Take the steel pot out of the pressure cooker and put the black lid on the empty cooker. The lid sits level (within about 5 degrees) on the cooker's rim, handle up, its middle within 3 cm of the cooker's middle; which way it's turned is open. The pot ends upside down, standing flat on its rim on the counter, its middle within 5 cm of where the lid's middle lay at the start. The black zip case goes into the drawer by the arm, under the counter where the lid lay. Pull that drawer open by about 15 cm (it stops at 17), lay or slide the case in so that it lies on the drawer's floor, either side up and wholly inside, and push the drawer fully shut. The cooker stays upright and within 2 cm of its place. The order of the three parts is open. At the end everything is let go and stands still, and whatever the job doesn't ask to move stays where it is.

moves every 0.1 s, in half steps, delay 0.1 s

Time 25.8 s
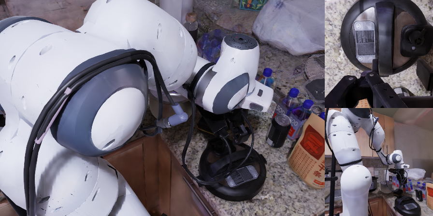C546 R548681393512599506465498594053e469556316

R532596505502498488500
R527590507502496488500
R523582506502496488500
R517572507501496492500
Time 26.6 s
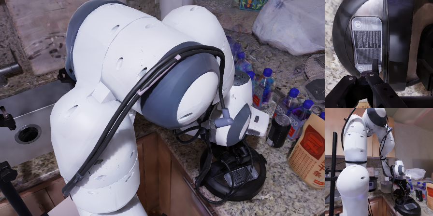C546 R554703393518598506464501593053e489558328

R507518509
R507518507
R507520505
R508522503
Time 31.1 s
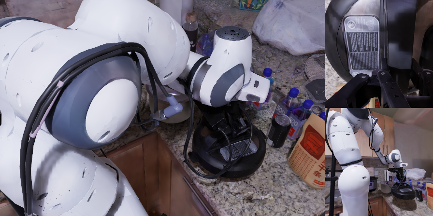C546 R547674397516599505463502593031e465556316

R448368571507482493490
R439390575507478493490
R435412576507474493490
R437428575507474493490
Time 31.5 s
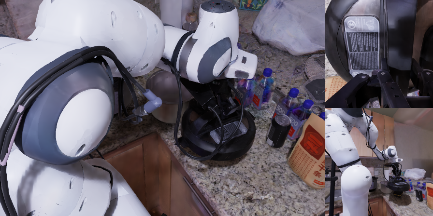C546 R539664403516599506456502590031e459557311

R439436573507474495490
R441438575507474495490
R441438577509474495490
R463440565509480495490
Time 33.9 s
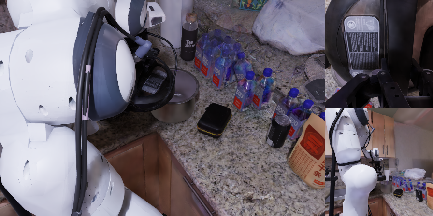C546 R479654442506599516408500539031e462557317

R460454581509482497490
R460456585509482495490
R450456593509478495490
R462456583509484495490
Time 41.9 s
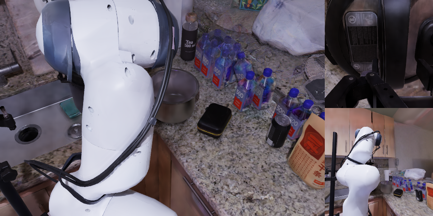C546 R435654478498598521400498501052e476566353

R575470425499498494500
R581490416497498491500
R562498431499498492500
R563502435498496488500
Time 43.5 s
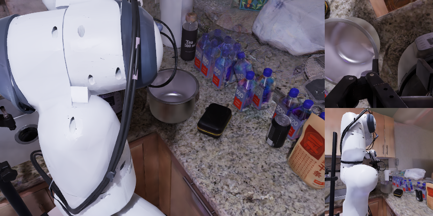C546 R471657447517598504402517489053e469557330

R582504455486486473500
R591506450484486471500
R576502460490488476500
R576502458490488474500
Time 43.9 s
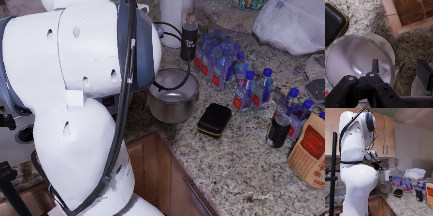C546 R482660441526596498405525482053e469557328

R580502454488486474500
R589504450485484469500
R573498461488488476500
R574500459488488476500
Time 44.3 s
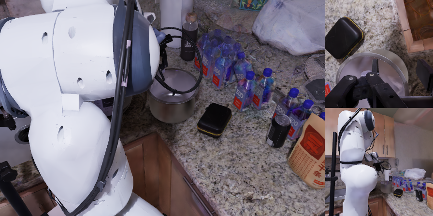C546 R492664434536593493409533476053e468557327

R576502458488486474500
R585506449486484471500
R567502462490488476500
R561506459492488476500
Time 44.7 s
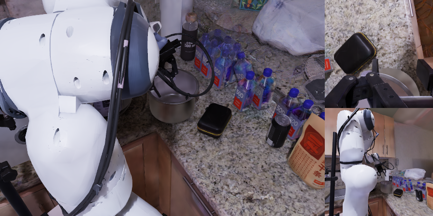C546 R501667427545589487413539469053e468557326

R562512457492488474500
R562516453492488474500
R559528447494490473495
R553536446496492473495
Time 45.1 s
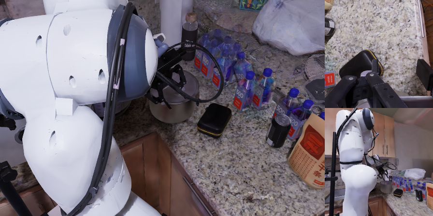C546 R508670420552584483418544463053e468557325

R545536451500492474500
R534542451502494476495
R526546454504496476495
R520550455506496477500
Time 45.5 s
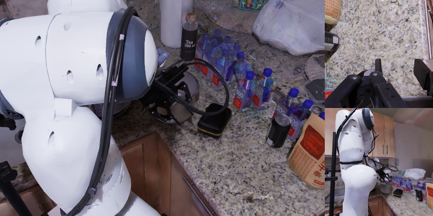C546 R515679408561576479424550459044e468557325

R509556457506496479495
R501564458507498481495
R496568461509498483500
R495554479508498487500
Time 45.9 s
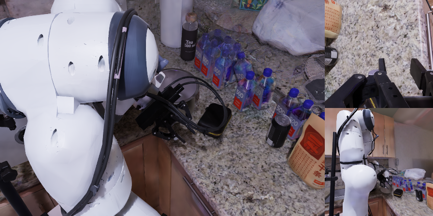C546 R517688397568570478429557459037e468557326

R495556479508498487494
R493560479508498487494
R493568470509500485500
R493556481508500489500
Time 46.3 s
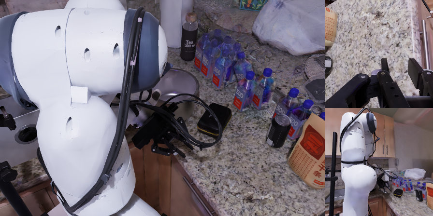C546 R516696389572566478432561460031e471558331

R495562481506500489500
R496566485506498487500
R497572483506498487500
R494586489506498489495
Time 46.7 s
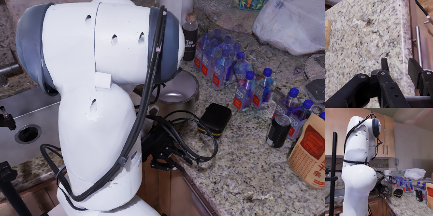C546 R516705382575562477434565462031e478560339

R495596495506498491495
R497588506507498493500
R503592521507498495500
R505592531507498495500
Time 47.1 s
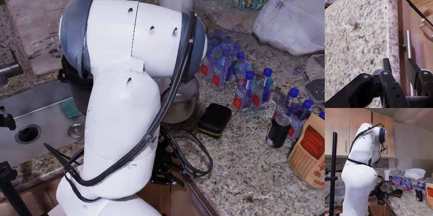C546 R515716376577560477436567462026e487566351

R508588536507498495500
R504568535507498497500
R505560533507498497500
R506552535507496495500
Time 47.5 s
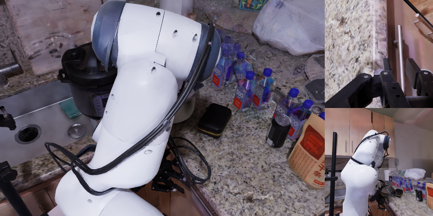C546 R516726377576560476436567463026e494575361

R508546536507494495500
R507542534507494495500
R507538532507494495500
R507534530507496495500
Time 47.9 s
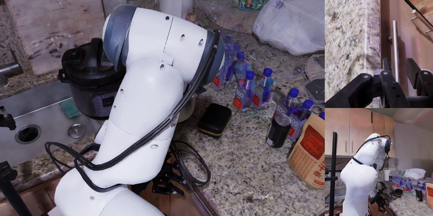C546 R516732377576560475436567462026e497579365

R507532530507496495500
R507532530507494495500
R507532530507494493500
R507526530509494493500
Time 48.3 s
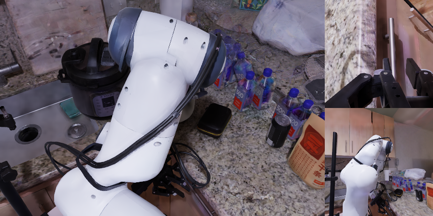C546 R516735378576560475435566462026e499582368

R505520529509494495500
R505514529509494495500
R508510528507494495500
R508510528507494495500
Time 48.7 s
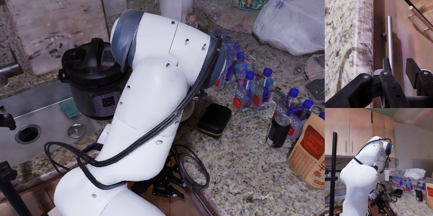C546 R516736378576560475436567463026e499584370

R508510528507494495500
R504508523507496495500
R502506514505498497500
R501504506
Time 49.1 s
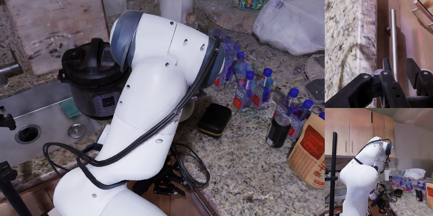C546 R517737381578559478438569463026e499585370

hold
hold
hold
hold
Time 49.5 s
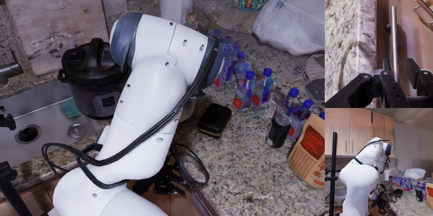C546 R517738381578559479438570463026e498586372

hold
R508516503503500494500
R517532509504502488500
R522550512505502485500
R522562514505504483500
R520562515507504485500
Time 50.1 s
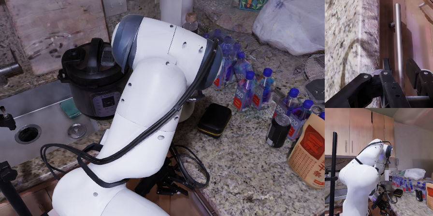C546 R520740383581555480442574466026e499590375

R518558515507502485500
R518548515506502487500
R516542513506502489500
R511538510503500492500
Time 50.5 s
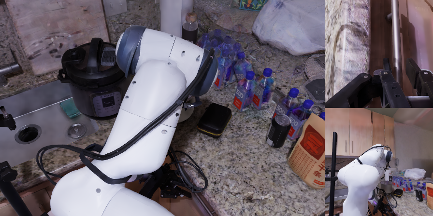C546 R524748384585549481447579469026e499600381

R507536507
R501534504
R501532504
R490526496498502502500
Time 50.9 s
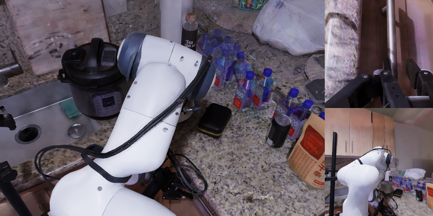C546 R525752386587547482450581470026e498605384

R479524491497502506500
R470522483496502512500
R461522477493502517500
R450520472490502525500
R439516466485500532500
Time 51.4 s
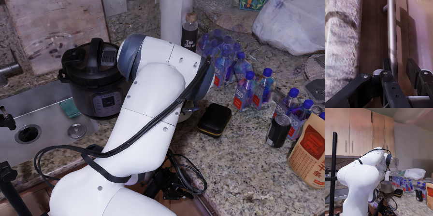C546 R526752386587546482451582470026e498606384

R431514460482500538500
R426512457481502543500
R424510457483502544500
R424508457483504544500
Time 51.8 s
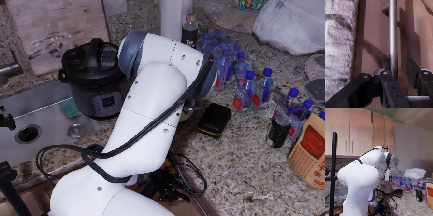C546 R521752383583552482445575464027e499603382

R422506457483502542500
R422504455483502542500
R422502455483502540500
R424500455483502540500
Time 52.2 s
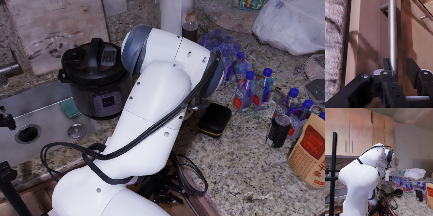C546 R516752380576562479436565460026e502598379

R424498457486502538500
R426496457486502538500
R437486463489502531500
R448476471490502523500
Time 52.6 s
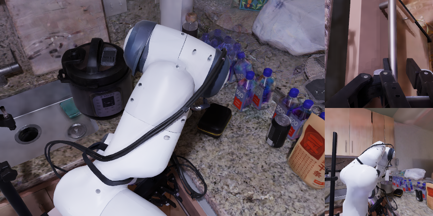C546 R509752377568569477429555456026e503594375

R461466477493502515500
R472456483496502510500
R484438489496500512505
R491424492496498513505
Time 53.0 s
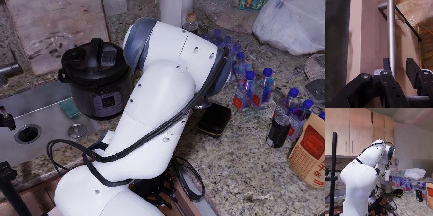C546 R506750375565572476426551456027e504591373

R502408498497498518512
R512396500496496522509
R511414496497498518506
R510436491498498512500
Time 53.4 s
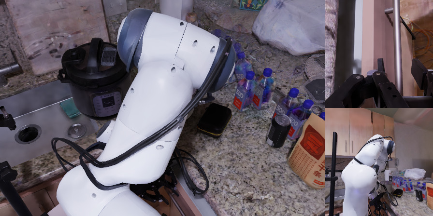C546 R506741376560577476423545455040e502582365

R500458488497498506500
R490476486497498506500
R486484490497498506500
R487486492497500506500
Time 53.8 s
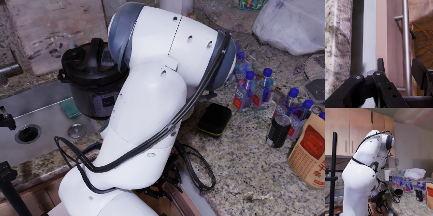C546 R508737376558578476423544454040e500575359

R493486495
R498486498
R502492500
R502496500
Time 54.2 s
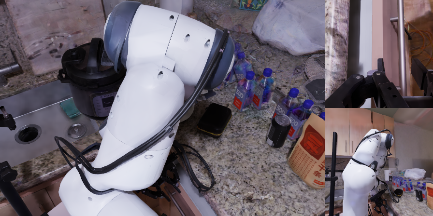C546 R506735375557578476422542454040e499574357

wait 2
R498504500
R498504500
R498504500
R498504500
R498504500
R498504500
R498504500
R518506513503496509500
R537508524505494519500
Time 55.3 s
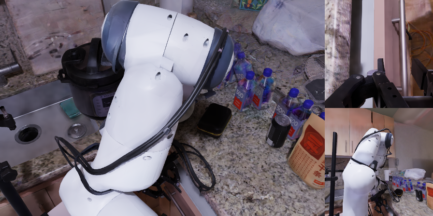C546 R507734375557579476422542454040e499573356

R552512531509492522500
R563514535509490522500
R551522525508492513500
R532530517505494507500
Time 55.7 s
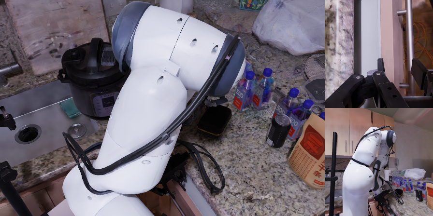C546 R511737378548585479418534454040e503573353

R514540512504494501500
R504550511
R497544506
R496536501
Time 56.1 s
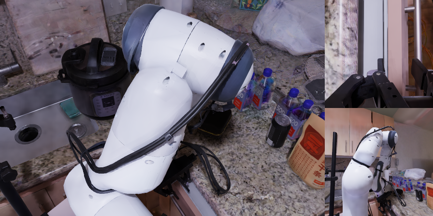C546 R513739379546586481419533452040e506574353

R494524499
R492516499
R485514493500498498500
R478514488500498500500
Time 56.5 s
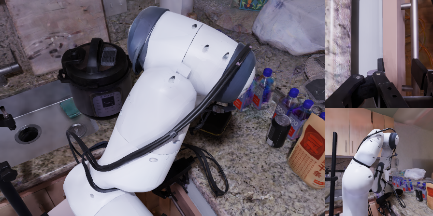C546 R512742379546587481418533452040e508577355

R470514485499498504500
R463514480499500508500
R455514476496500512500
R450514472495500515500
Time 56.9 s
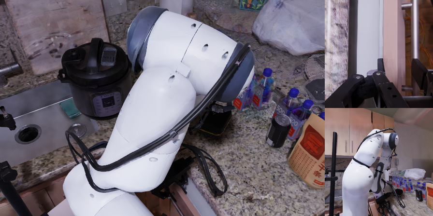C546 R511742378546587481419532451040e508577356

R446512469493500519500
R445512467492500521500
R447510467492500521500
R449508467492500521500
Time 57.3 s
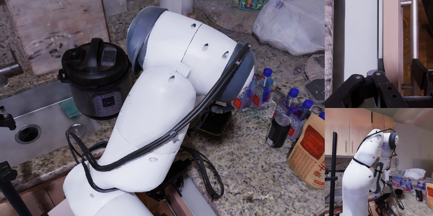C546 R507743376541589479417527451040e508576356

R451506466492500521495
R453504466492498521495
R455504466492498521495
R457502467493500519500
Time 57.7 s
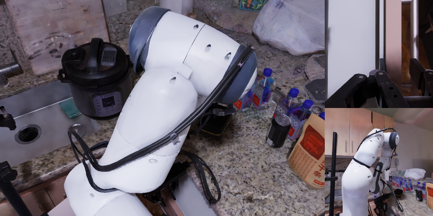C546 R501743373533592477415518450035e509576354

R462502470493500515500
R466500472494500513500
R470500473494500511500
R470500473494500511500
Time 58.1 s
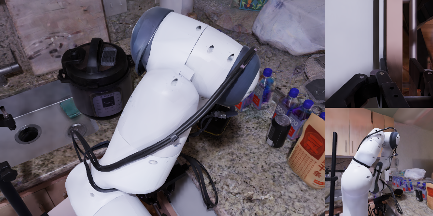C546 R497744371527593475414511450034e509576354

R472500475494500511500
R477502478494500509500
R481502481497500508500
R485502481497498506500
